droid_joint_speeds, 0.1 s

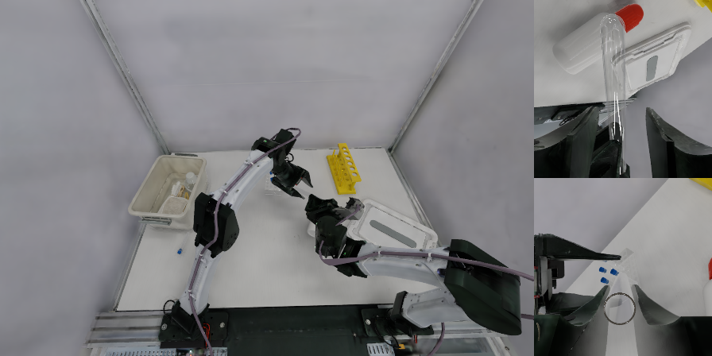R joints 54 85 36 41 64 54, 331 -84 189, 98 -17 -6, -16 -66 -73, 17. L joints -33 131 132 -69 21 -80, 380 -53 174, 11 -48 -87, 66 -62 42, 42. Camera -76 73 802, 63 0 -77, -2 -100 -2

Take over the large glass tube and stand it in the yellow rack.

[-0.03, -0.14, -0.02, -0.26, -0.04, 0.06, 1.00, 0.10, 0.03, 0.30, -0.25, 0.02, 0.07, 0.53]
